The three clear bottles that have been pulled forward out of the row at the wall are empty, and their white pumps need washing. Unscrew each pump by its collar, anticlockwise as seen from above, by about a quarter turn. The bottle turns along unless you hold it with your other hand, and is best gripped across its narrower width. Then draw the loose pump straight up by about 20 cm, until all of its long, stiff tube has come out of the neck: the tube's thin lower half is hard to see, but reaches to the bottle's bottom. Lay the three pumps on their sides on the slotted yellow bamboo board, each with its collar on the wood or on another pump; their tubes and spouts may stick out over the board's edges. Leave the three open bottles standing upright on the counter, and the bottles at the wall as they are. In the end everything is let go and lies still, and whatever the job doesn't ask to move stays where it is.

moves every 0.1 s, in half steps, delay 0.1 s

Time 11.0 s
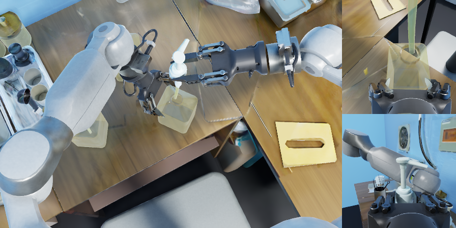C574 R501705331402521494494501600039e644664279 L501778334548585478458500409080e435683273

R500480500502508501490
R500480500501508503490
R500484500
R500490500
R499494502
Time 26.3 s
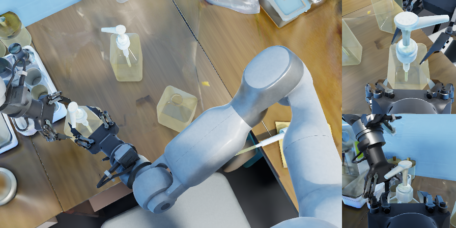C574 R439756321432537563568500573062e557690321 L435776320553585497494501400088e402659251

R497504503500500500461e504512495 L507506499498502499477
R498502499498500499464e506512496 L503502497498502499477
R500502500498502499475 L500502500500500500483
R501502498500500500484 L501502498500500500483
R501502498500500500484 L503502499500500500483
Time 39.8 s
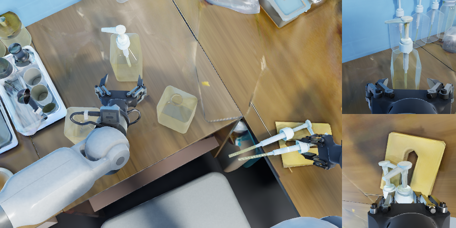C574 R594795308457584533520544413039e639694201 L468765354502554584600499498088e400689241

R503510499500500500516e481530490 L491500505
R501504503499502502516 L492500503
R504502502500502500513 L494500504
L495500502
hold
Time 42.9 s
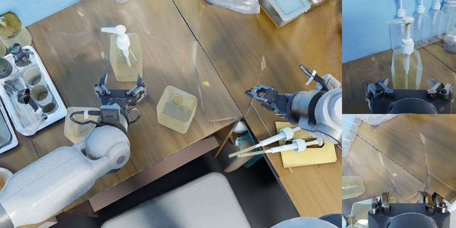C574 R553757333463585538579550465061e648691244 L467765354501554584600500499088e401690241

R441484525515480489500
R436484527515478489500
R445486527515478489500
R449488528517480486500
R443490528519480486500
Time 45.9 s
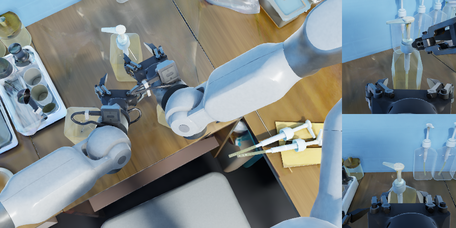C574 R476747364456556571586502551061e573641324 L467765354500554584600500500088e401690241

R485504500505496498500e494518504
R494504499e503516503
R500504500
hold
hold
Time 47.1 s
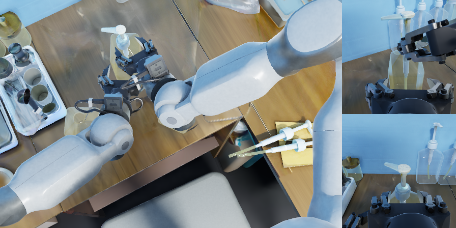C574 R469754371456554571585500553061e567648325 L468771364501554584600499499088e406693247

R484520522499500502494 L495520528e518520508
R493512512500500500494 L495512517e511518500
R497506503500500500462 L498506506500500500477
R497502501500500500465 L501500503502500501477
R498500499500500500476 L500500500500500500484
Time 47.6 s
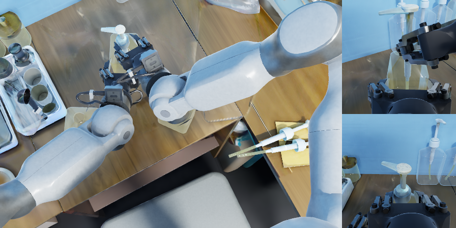C574 R466757375455554571585500553039e566653326 L468774369501553585600500500081e410696249

R502500501500502500484 L500502500500500500485
R501500503500502500484 L500500500500500500485
R501500503500500500484 L498500499
R500500500500492500490
R500500500500484500490
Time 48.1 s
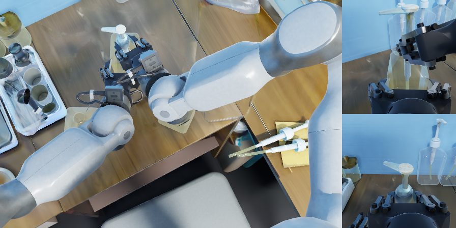C574 R466757375454554570584500554039e568652326 L467774370500553585600500500081e410696249

R502500501500476500490
R503500499500470500490
R504500500501466498490
R504500500501464498490
R504500500500464500490
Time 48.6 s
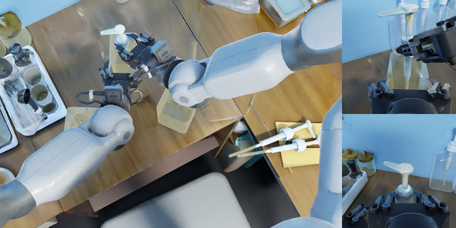C574 R465757375438554557568500573039e575650325 L467774370500553585600500500081e410696249

R504500500500464500490
R504500500500462500490
R504498500501462498490
R504500502501464498490
R502500501500464500490e511512500
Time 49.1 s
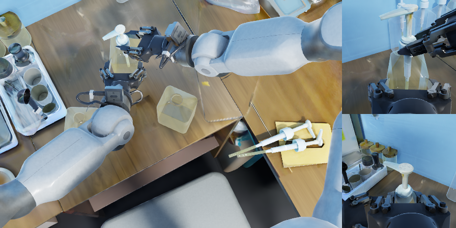C574 R465757373423555532539500592039e582649324 L467774369501553585600500500081e410696249

R502500501500464500490e504518502
R502500501500464500490
R501500503502462501490
R499500502502462501490
R497500501501464498490 L496502500
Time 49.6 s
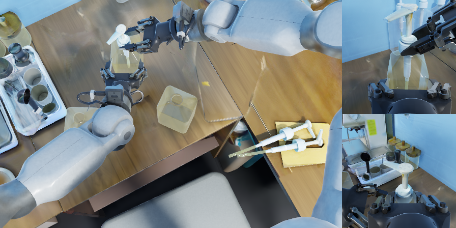C574 R466757372416554504505501600039e580653325 L468774369501553585600499499081e410696249

R497500501501464498490 L496502500
R497500501502462501490 L496502500
R497502501502462501490 L496502500
R497506503503464499490 L496500500
R497508503501466498490
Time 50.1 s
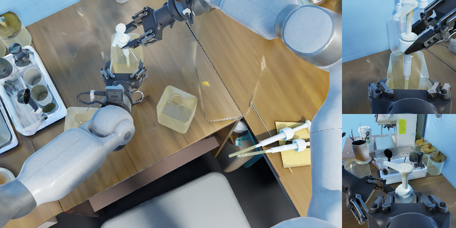C574 R466756371420554475470500595039e569663326 L468774369501553585600499499081e410696249

R497508503501474498490
R497508503502482501490
R497494503502490501490
R497484503
R498454504500506500490
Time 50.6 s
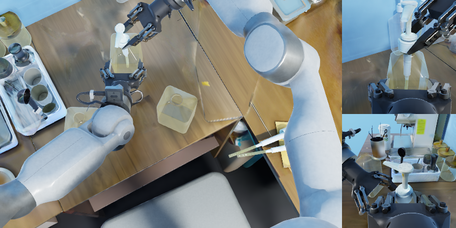C574 R465755371426554461453500588039e556675325 L467774369501553585600499500081e410696249

R501432503500514500490
R507438499500510500490 L504500500
R509436499500514500490 L504500500
R504432500499522497490 L504500500
R506418496500522500490 L504500500
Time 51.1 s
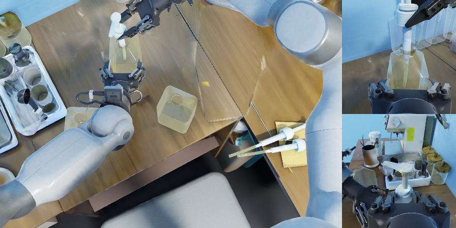C574 R464740372421555472468501595039e569656326 L467774369500553585600500500081e410696249

R506442496502512501490e557452489
R507446494500514500490e556462487
R501434498497522501490
R500416496499522502490
R502442496501514503490
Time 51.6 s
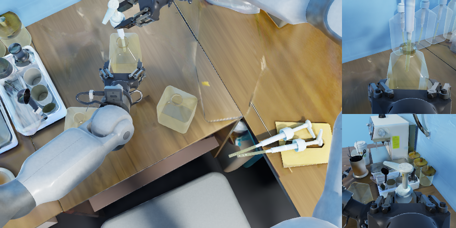C574 R465726373418555485483501599039e582643323 L467774369500553585600500500081e410696249

R502446494501514503490
R503448499500518500490
R500440496500516500490
R500450496500514500490
R500464496500510500490
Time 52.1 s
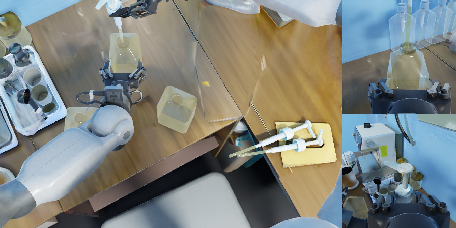C574 R465713373416555499498500600039e591634318 L467774369500553585600500500081e410696249

R502472496499508502490
R502476496499510502490
R502480496500510500490
R500482496500506500490
R500482496500506500490
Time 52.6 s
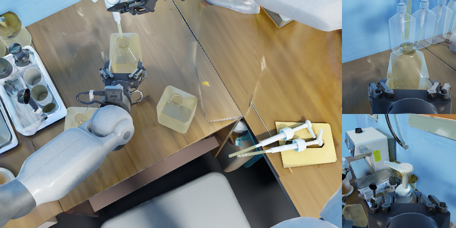C574 R465707373416555506507500600039e595630315 L467774369500553585600500500081e410696249

R501484498500508500490
R500482496500506500490
R500488496
R497492497
hold
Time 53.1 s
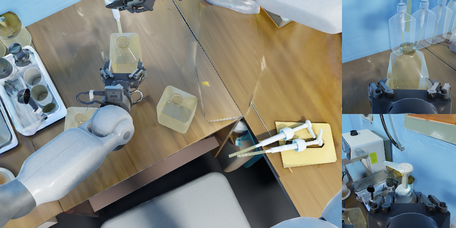C574 R465704373417555510512500599039e597628313 L467774369500553585600500500081e410696249

hold
hold
R517504496495506502490 L500500500500500500514
R534508497489512504490 L501500498500500500509
R557518498482516506490 L500492485500500500507
R570522499479520508490 L498484473
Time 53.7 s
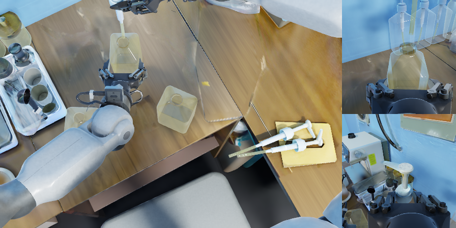C574 R469705373416554512517505598039e601629312 L468774369501553585600499500087e409696248

R550516500487514505490 L498486480
R551518498485514504490 L500476470
R561518495482518507490 L499468452
R562522498482518506490 L502470455
R561520495482518506490 L507474464
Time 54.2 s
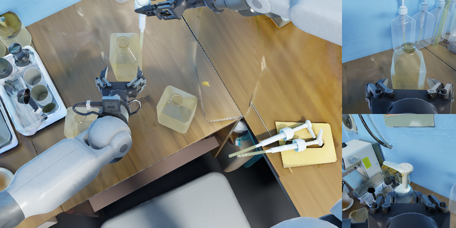C574 R485710373416551517533523592039e616636306 L467769359500553585600499500088e404694243

R565518495482520507490 L503476468e484502476
R561520495482518507490 L498482475e488504477
R561520495482518507490 L502486481
R565520495482520507490 L500488485
R561520495484518506490 L499490487
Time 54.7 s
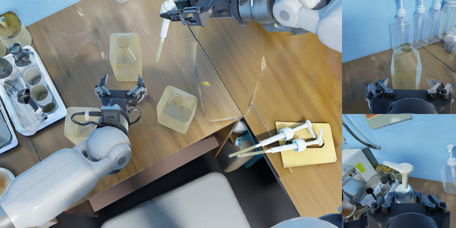C574 R500715372417550523545539580039e628643297 L468765353501554584600499499088e401693239

R561520494483518508490e552552455 L498490490
R566520493481522509490e553560447 L499490493
R559518495483520508490 L498492495
R558516492483518508490 L497494497
R565520491481520509490 L494496498
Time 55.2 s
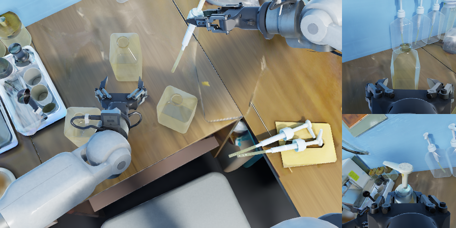C574 R515720370418550529555552565039e640656285 L468764351501553585600499499088e400693238

R560520493483520508490 L496496498
R559518490483520508490 L496496500
R563520486483520510490 L497496501
R559516490485518511490 L496496500
R557518489483520510490 L498498499
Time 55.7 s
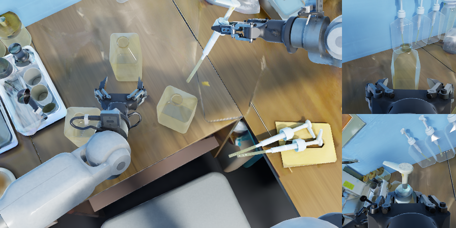C574 R529726367421550534561563548039e647670272 L468763351501553585600499499088e399692237

R560522487483522510490
R555522484483518508490e512526442
R556528481483518508490e513508445 L499500502
R560534476482520507490
R557538474482520506490
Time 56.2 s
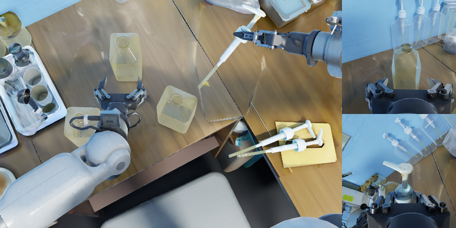C574 R543731364423550540562573527039e650679257 L467763351501553585600499500088e399692237

R553534473482518506490 L499502502
R553534468482520507490e509484447 L500502504
R549532471483520508490e511468455 L500502504
R548542460481516505490
R551544457480518507490 L499502502
